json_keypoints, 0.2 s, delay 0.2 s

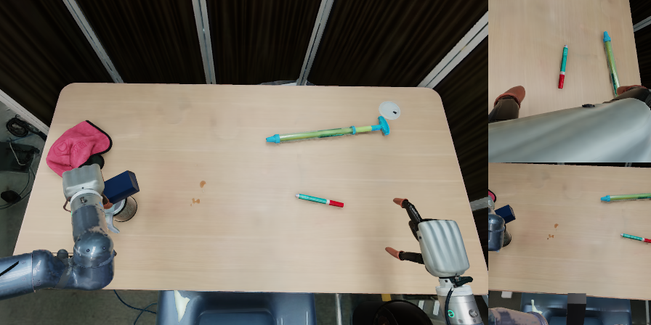R 337 -349 233, 42 57 -70, 87 -3 50, 101, tips -7 70 140, -9 158 141, -20 84 86, -32 86 70, -46 89 58. L 394 351 165, -5 -11 -99, 86 50 -10, 54, tips 2 88 126, 16 131 141, 21 81 89, 33 83 70, 50 84 62. Camera 217 -14 892, 36 2 -93, 5 -100 0
{"right": {"points": [286.3, -417.8, 316.7, 284.7, -347.0, 202.5, 389.6, -350.8, 262.6], "thumb": [-7.3, 69.9, 139.9], "index": [-8.9, 158.3, 141.5], "middle": [-19.5, 84.2, 86.3], "ring": [-32.2, 85.9, 70.5], "little": [-46.4, 88.8, 58.0]}, "left": {"points": [400.1, 364.7, 283.9, 426.2, 369.4, 161.1, 362.6, 332.3, 168.5], "thumb": [2.0, 87.9, 125.8], "index": [16.5, 130.7, 141.2], "middle": [21.4, 81.0, 89.3], "ring": [33.2, 83.3, 69.6], "little": [50.1, 83.7, 62.4]}}

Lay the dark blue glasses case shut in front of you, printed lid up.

{"left": {"points": [417.8, 360.0, 298.7, 426.7, 328.0, 179.8, 377.6, 301.5, 197.6], "thumb": [2.0, 87.7, 125.9]}}
